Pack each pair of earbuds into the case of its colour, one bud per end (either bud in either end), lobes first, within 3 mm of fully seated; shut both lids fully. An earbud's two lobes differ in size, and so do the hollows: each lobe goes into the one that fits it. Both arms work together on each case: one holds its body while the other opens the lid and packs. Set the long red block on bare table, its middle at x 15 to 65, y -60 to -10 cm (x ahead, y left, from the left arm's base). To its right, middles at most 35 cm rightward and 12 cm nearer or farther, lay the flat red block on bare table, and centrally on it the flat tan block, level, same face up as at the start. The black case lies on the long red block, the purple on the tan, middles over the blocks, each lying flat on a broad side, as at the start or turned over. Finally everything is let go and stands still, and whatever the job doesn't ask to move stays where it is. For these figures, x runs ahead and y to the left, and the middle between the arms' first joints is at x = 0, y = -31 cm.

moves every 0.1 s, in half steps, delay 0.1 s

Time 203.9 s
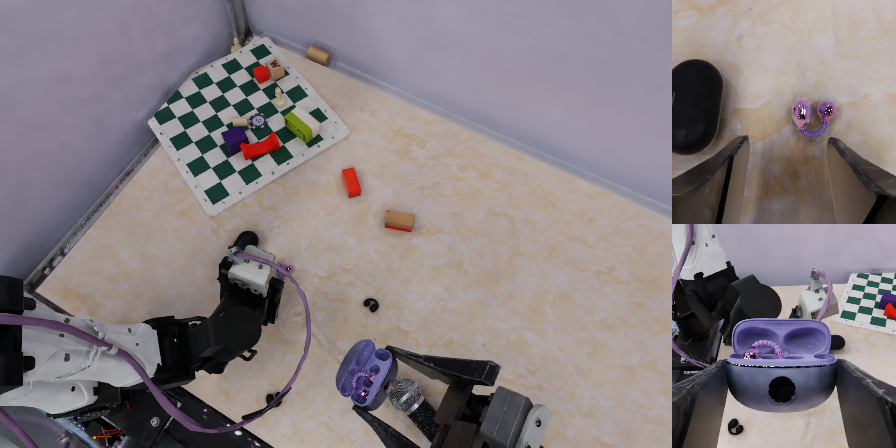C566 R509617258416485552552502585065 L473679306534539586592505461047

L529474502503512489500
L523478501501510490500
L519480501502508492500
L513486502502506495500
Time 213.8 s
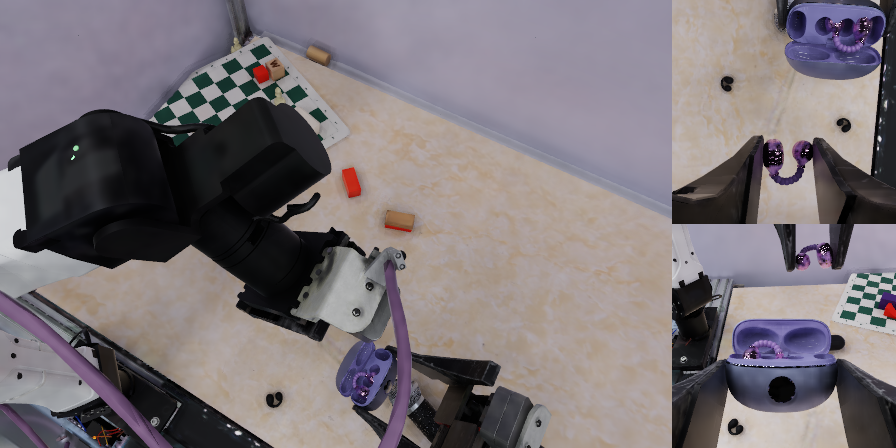C566 R509617258416485552552502585065 L499610272560574469454499411029

L551458456495516491490
L544476464495510491490
L542486469498506492490
L543496474498504492490
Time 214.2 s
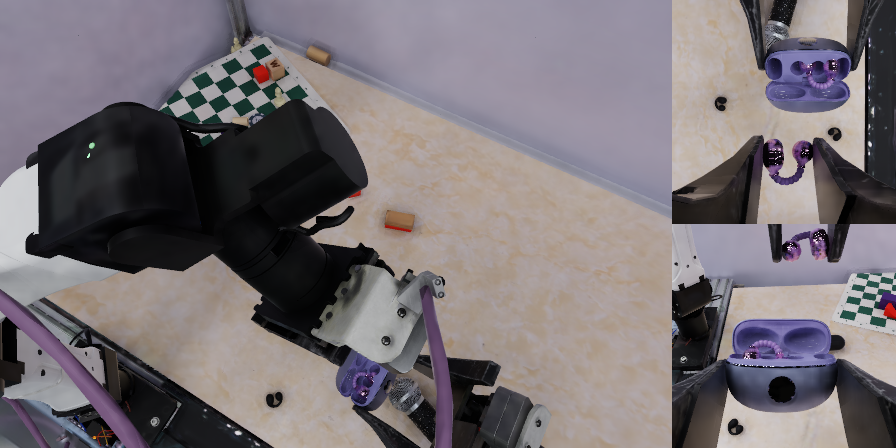C566 R509617258416485552552502585065 L503606266557573464448498414029

L546498479500504491490
L548498487500502488490
L550498491500500488490
L552498491502500487490
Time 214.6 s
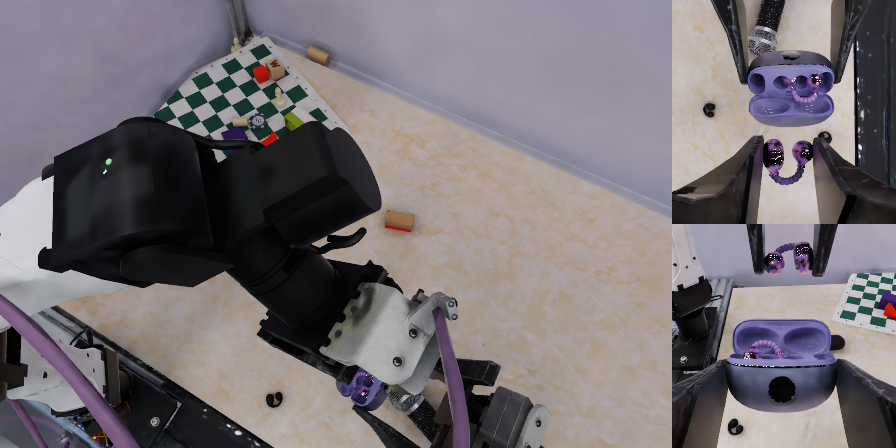C566 R509617258416485552552502585065 L504607263556573461447495415029

L552502491502500487490
L547502494503500489490
L543502499503500489490
L538502502504500491490
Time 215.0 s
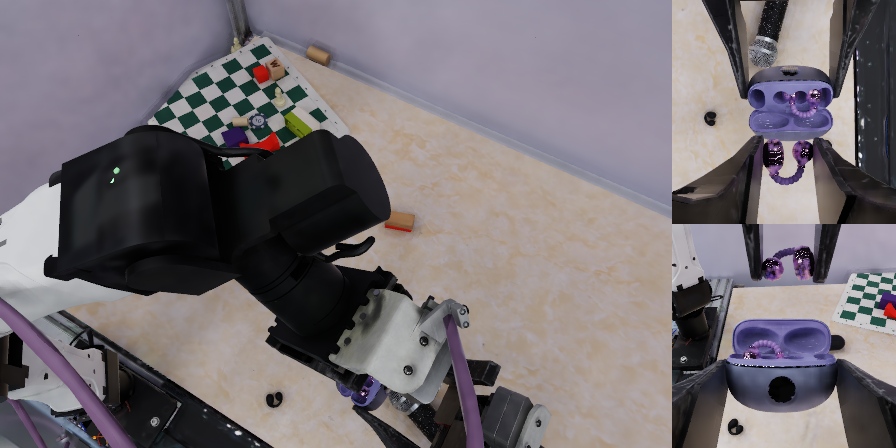C566 R509617258416485552552502585065 L506607262557572461447496415029

L538504502504500491490
L537504500502500492490
L537504500502500492490
L532502500502502492490
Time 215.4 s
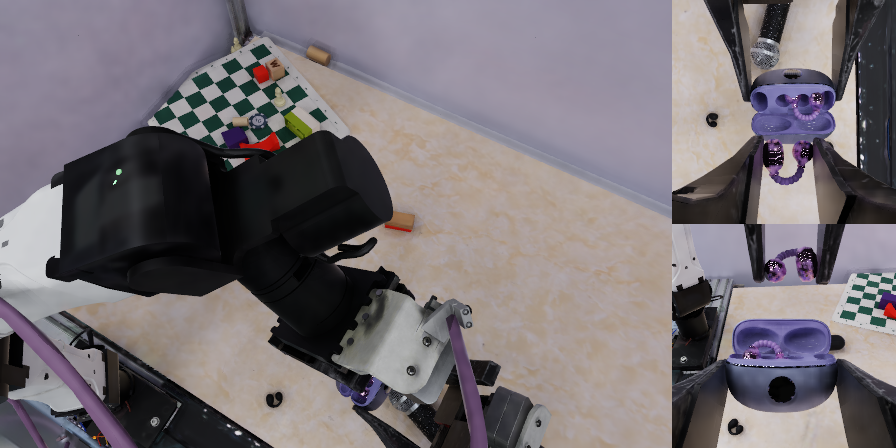C566 R509617258416485552552502585065 L507607262557572461447496415029

L524500502503500494490
L515498503502500495490
L506496503
L503498501
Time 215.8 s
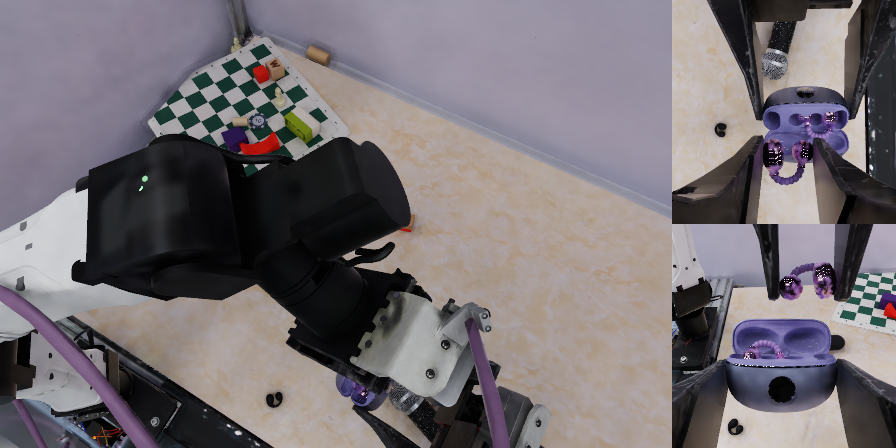C566 R509617258416485552552502585065 L511607262559571462447499415029

hold
hold
hold
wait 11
L499512494501502502490
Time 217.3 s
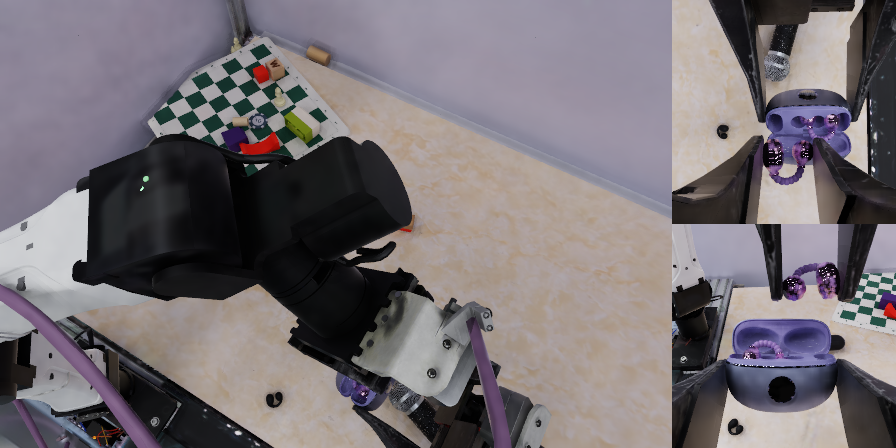C566 R509617258416485552552502585065 L511607262560571462447499415029

L502520492502502503490
L504528491
L507516492
L510510494505500497490
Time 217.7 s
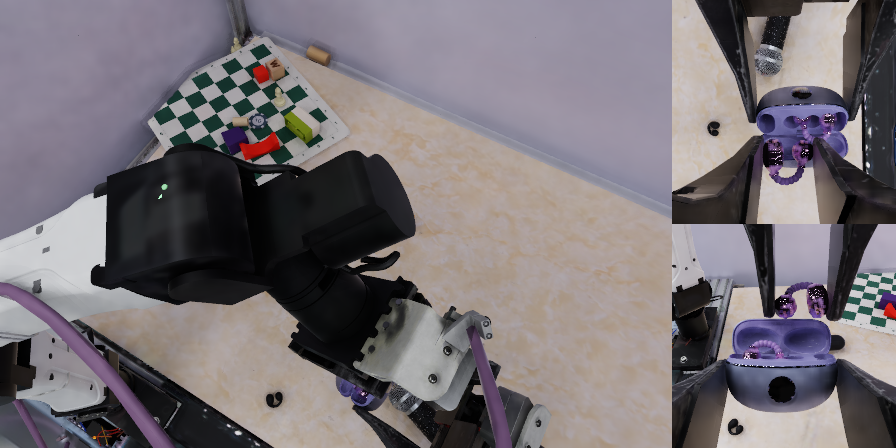C566 R509617258416485552552502585065 L510611261556573461446496416029

L512504498506498494490
L512506498506498494490
L510504501506498494490
L510500501506498494490
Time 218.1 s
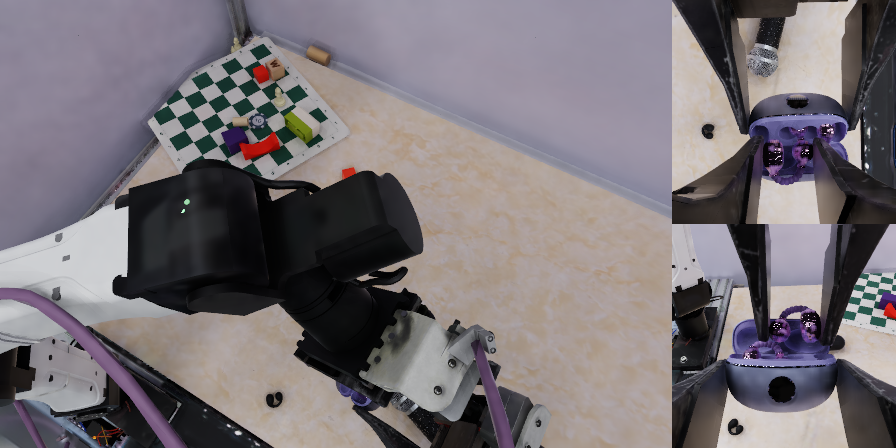C566 R509617258416485552552502585065 L511614259555574460446495416029

L512500500505496493490
L510502501505496493490
L510500501506498494490
L506490503505498493490
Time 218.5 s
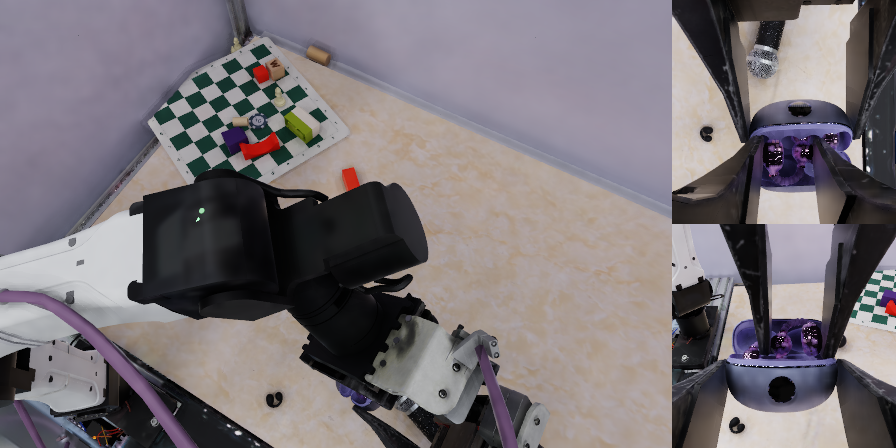C566 R509618258416486552552503585065 L512616259554574460446495416029

R501492502 L505486504507498492490
R501492502 L505486504507498492490
R500492500 L505486504507498492490
R500492500 L505486504505498493490
R501492502 L504488503505498493490
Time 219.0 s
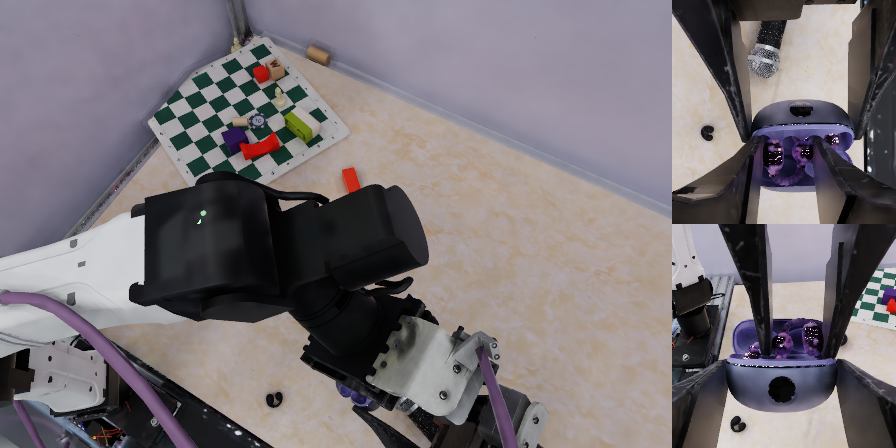C566 R509618258416486552552503585065 L512616259555574461446496416029

R501494502 L503490501
L497492499
L496496497
L496498497
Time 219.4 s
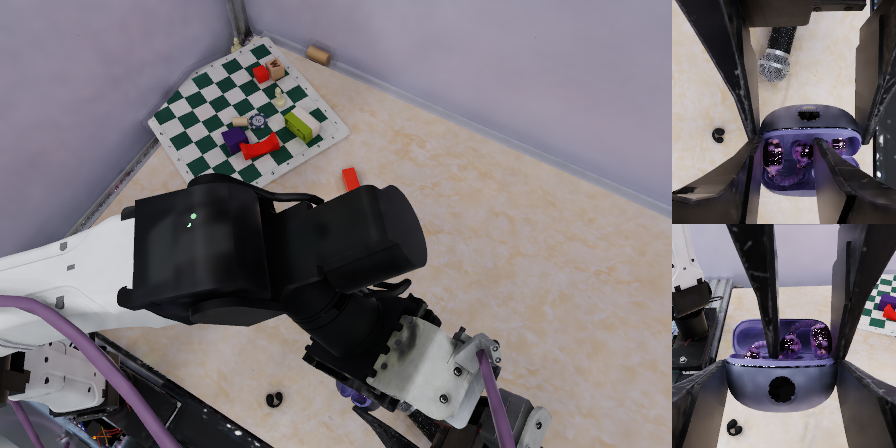C566 R509617258416484552552501585065 L513615260557573464447500415029

L496500497
L496500497
L496500497
L497500499
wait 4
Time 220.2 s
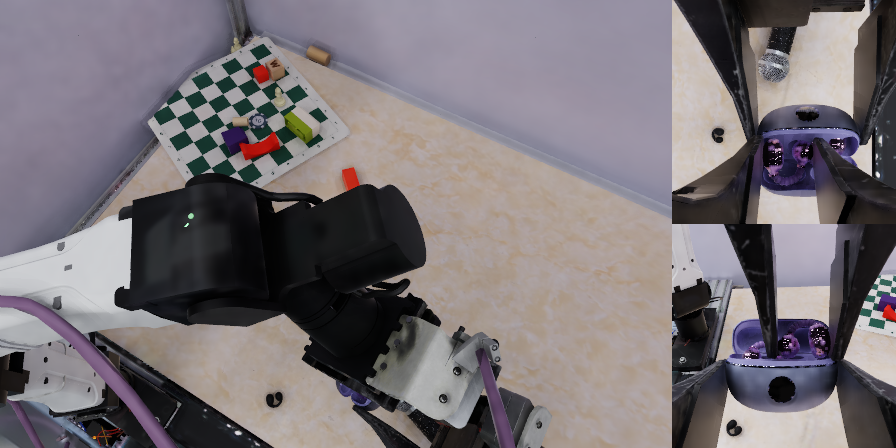C566 R509617258416485552552501585065 L513615260558573464447500415029

hold
hold
L495500496
L494500494
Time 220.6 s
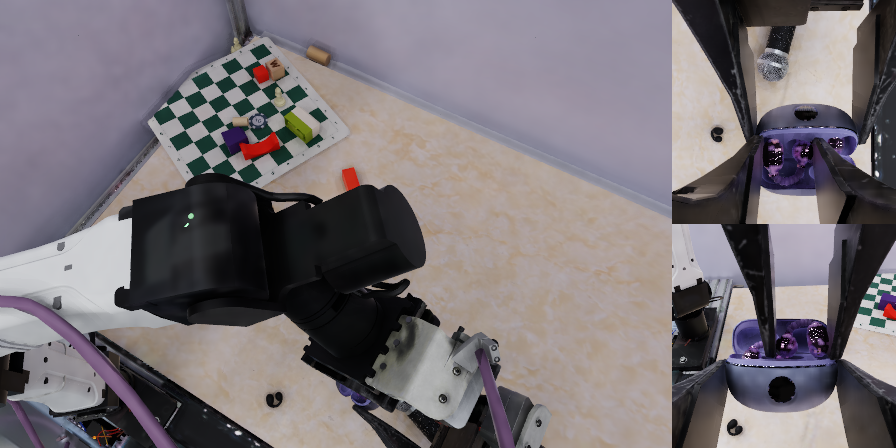C566 R509617258416485552552502585065 L513615260557573464447499415029

L492500490
L491500489
L491502489
L494502490
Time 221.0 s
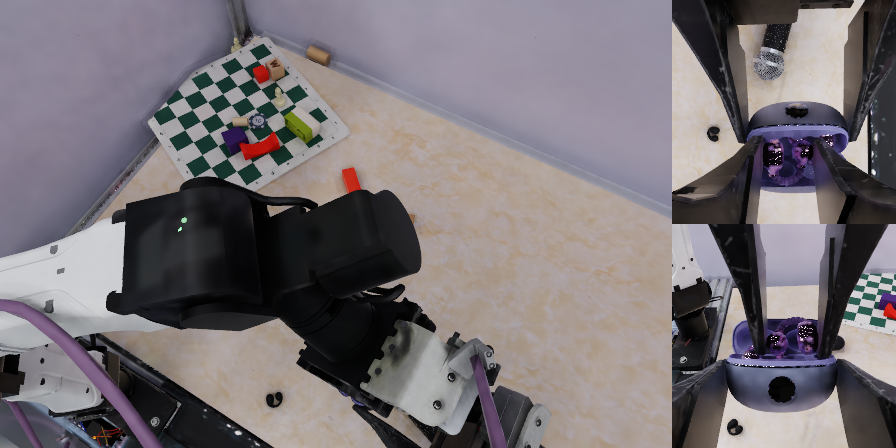C566 R509617258416485552552502585065 L512615258557573463446499416029

L497502495
hold
L505500502
L505500502
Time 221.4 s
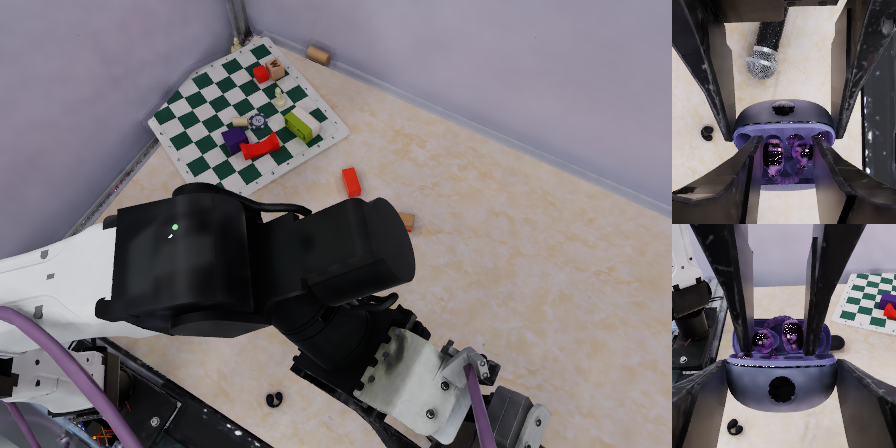C566 R509617258416485552552502585065 L511615257556574462446498416029

L506500503
L506500503
L505500504
L504500503
hold
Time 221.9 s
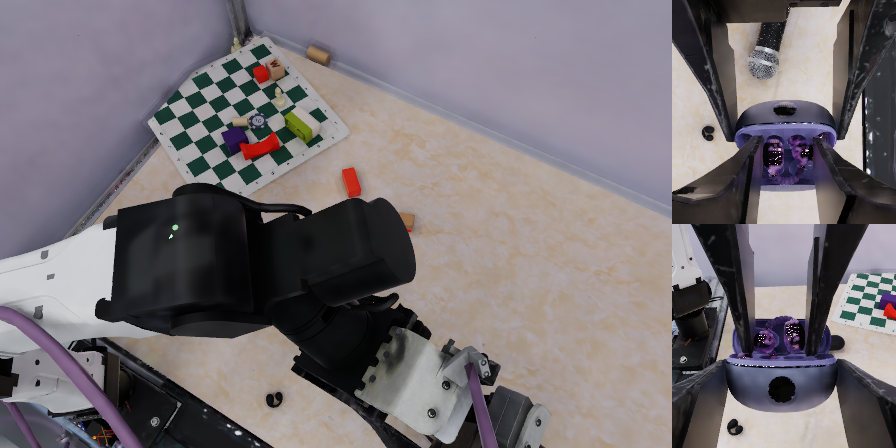C566 R509617258416485552552502585065 L511615257557574463447498415029

hold
hold
hold
hold
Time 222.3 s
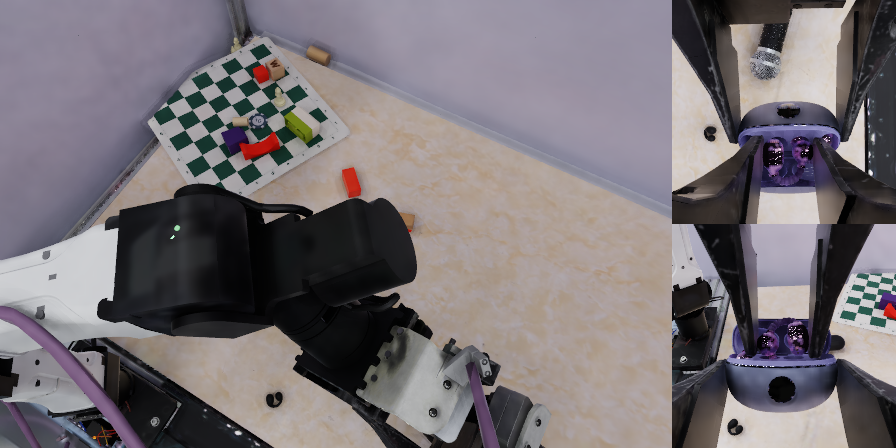C566 R509617258416485552552502585065 L511615257557573463447499415029

L500496504
L500490509
L503492514
L508492518
L511490519
L512492521
L516502516
L517514509
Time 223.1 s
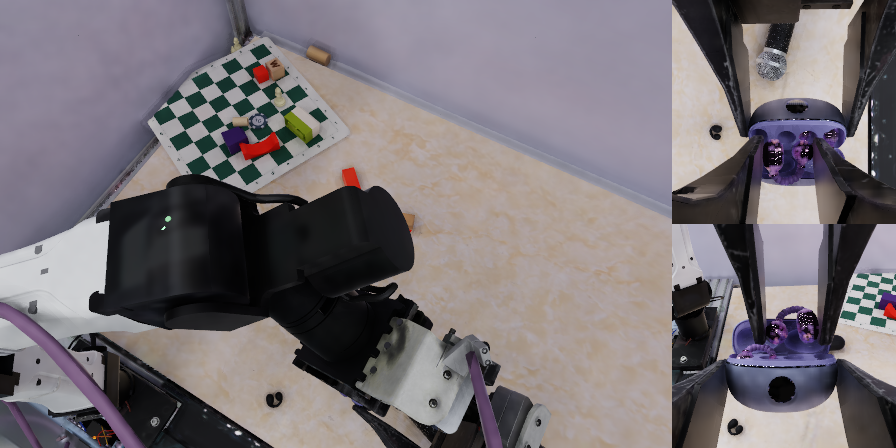C566 R509617258416485552552502585065 L512613259559573464448500415029

L516514507497506504490
L513510507
L513506507
L510504506
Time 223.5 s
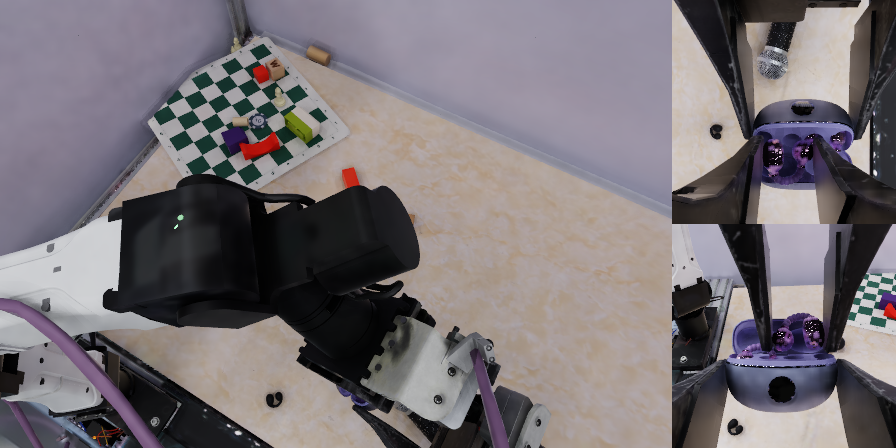C566 R509617258416485552552502585065 L512615259558573464448500415029

L509502504
L509502504
L509502504
L504502500
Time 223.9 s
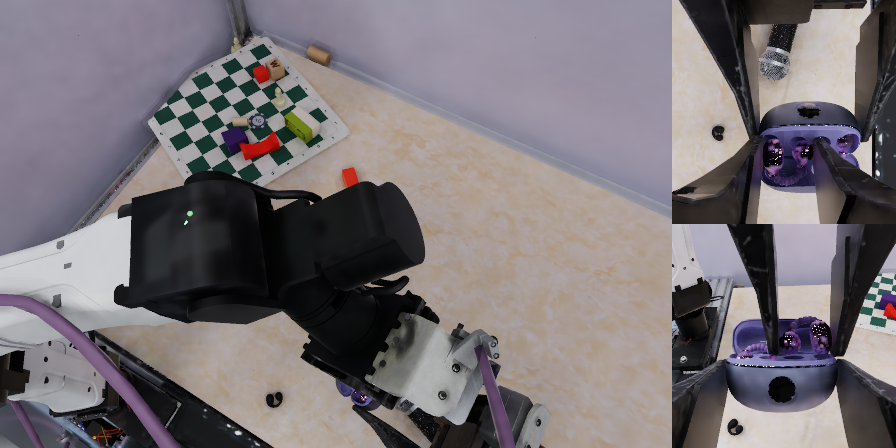C566 R509617258416485552552502585065 L513615260557573464447499415029

hold
L498498497
L499496498
hold
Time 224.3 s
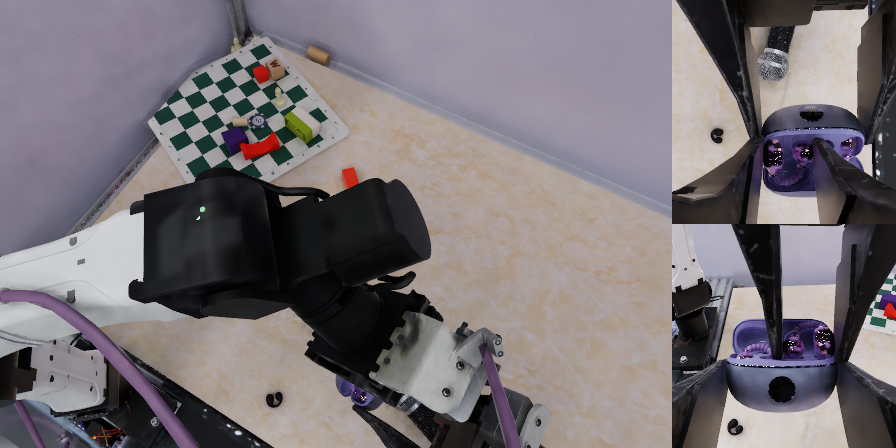C566 R509617258416485552552502585065 L514616260556573462446498416029

hold
hold
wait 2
L500500500500498500514
L500500500500498500506
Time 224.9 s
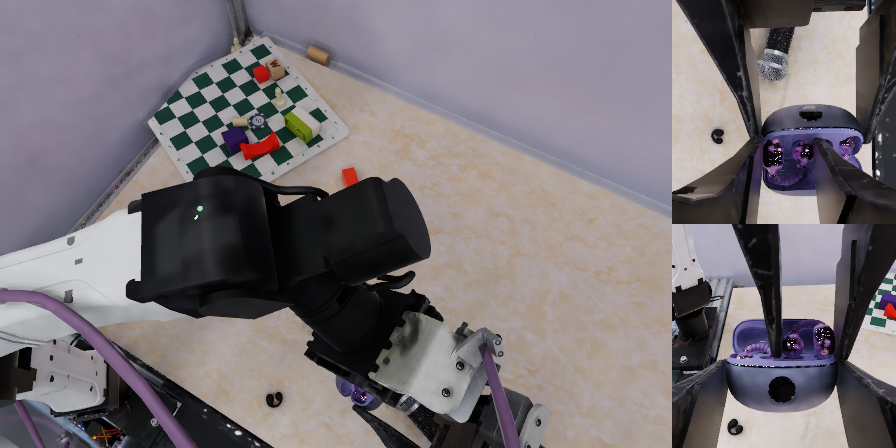C566 R509617258416485552552502585065 L514615260556573462446498416029

L498500501500498500505
hold
hold
hold
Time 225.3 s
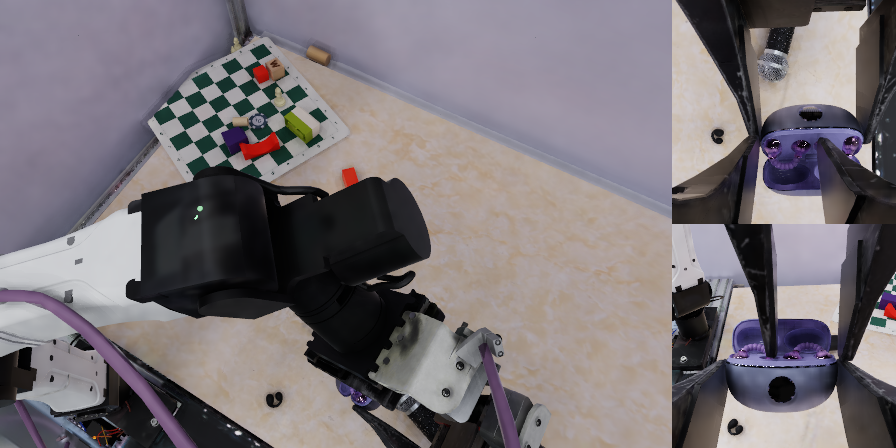C566 R509617258416485552552502585065 L514615260556573462446498416034

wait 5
L495490503
L490480506
L484464511
L477448515
L480454513
L485480506
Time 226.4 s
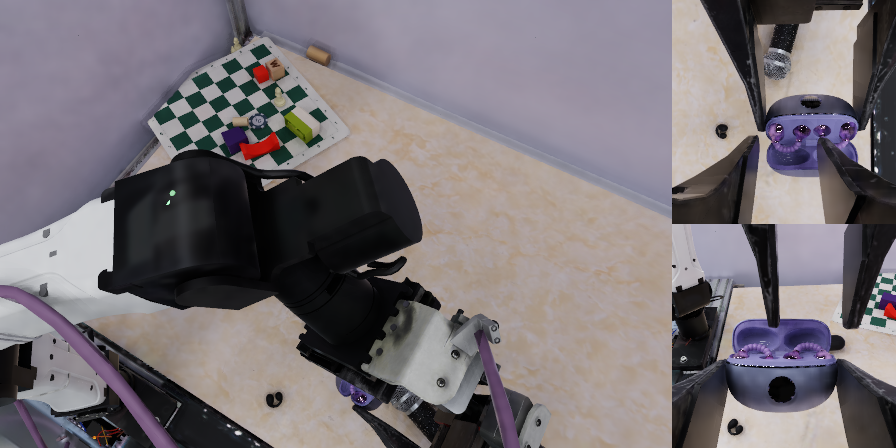C566 R509617258416485552552502585065 L512609262559572464448500415034

L490508499499504507500
L494512497499506507500
L499510498500506504500
L500508500499504503500
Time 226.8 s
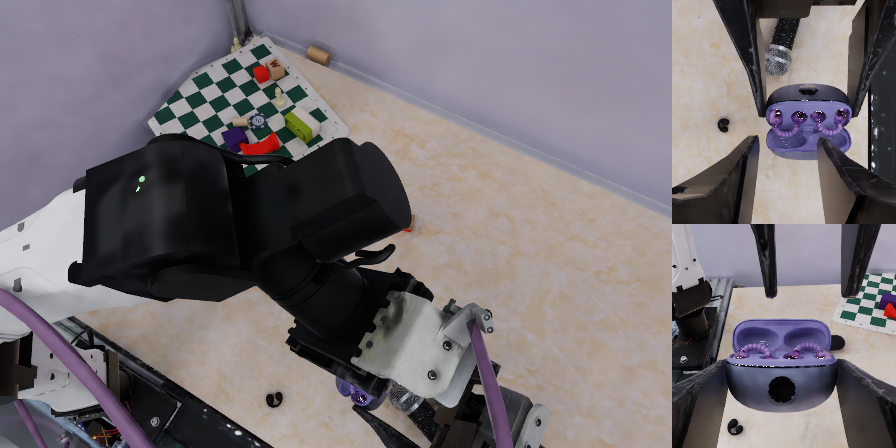C566 R509617258416485552552502585065 L510608262559573464448499415034

L503504498
hold
L502496499
L502496499
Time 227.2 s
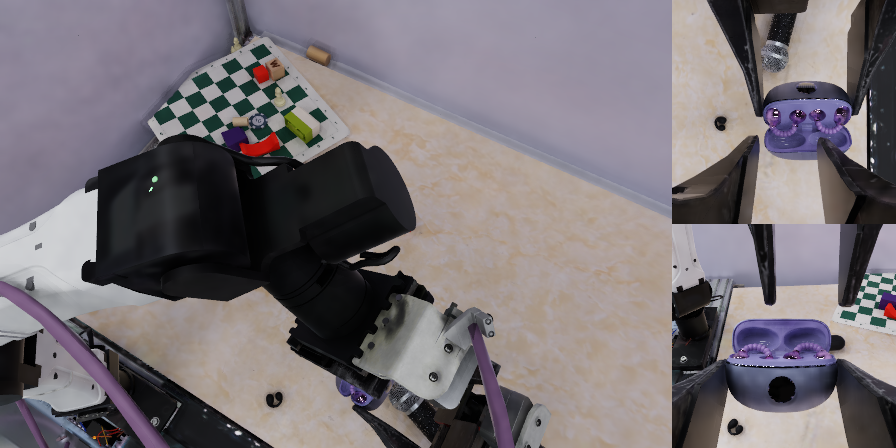C566 R509617258416485552552502585065 L510609262557573463447499415034

hold
hold
hold
L501502497500500500466
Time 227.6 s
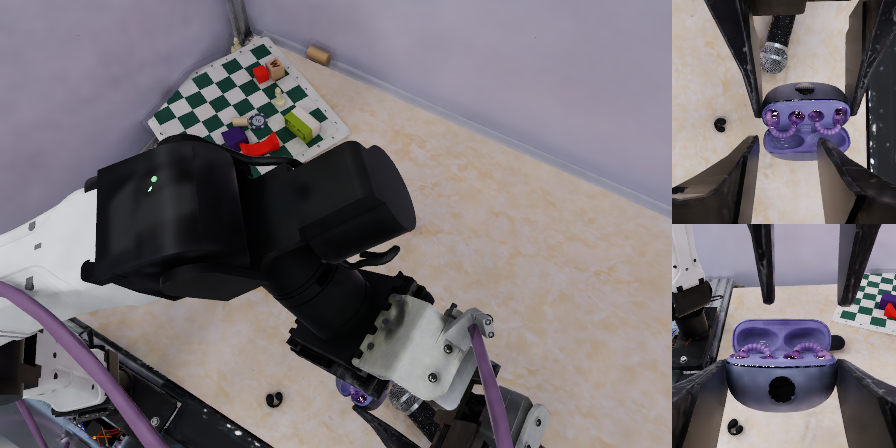C566 R509617258416485552552502585065 L510609262557573462446498416034

L503508494500500500466
L503512489500500500477
L503516485
L502522483
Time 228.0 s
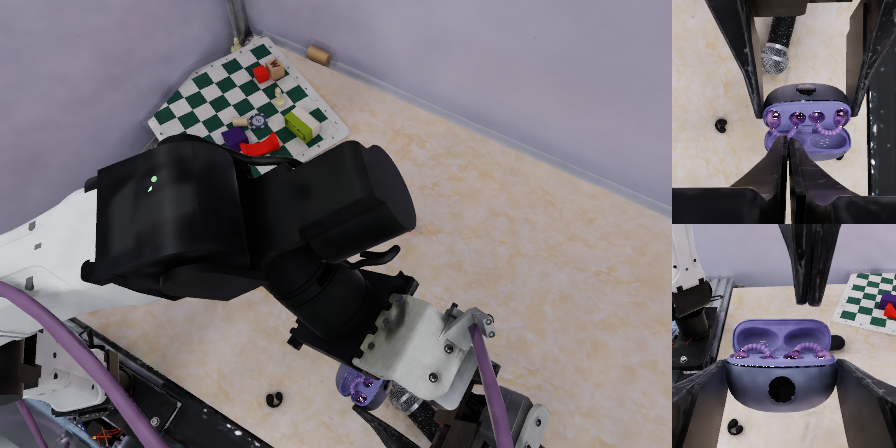C566 R509617258416485552552502585065 L511609262557573463446499416000

L499524482
L498516480
L497510483
L498508485
